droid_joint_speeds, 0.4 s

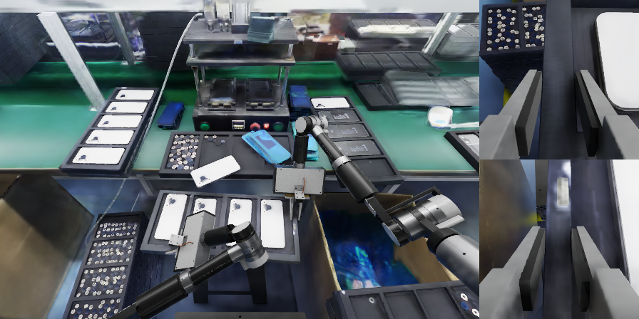R joints 149 -90 -123 -41 47 129 -147, 487 -178 -29, -62 3 -79, 7 100 -2, 15. L joints -91 -109 153 -83 45 137 -130, 387 208 -44, 10 73 -67, 100 -8 5, 19. Torso joints 492. Base. Head 0 50. Camera 147 -2 653, 65 0 -76, 0 -100 0

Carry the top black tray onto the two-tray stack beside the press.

[-0.02, 0.01, -0.02, -0.10, 0.11, 0.08, 0.11, 1.00, 0.06, -0.02, 0.00, -0.12, 0.16, 0.11, 0.17, 1.00, 0.000, 0.000, 0.000, 0.000, 0.00, 0.00]
